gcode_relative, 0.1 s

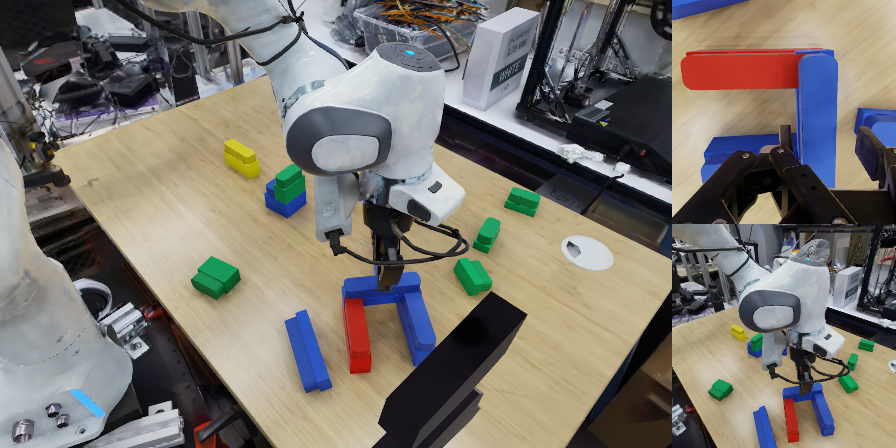R 446 -137 102, 0 4 -100, 48 88 3, 51. Camera 138 -487 624, 40 62 -68, 84 -54 0

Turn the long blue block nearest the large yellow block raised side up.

G91 G1 X-8.6 Y-0.9 Z0.0 A0.9 B0.8 C-4.0 S65.1
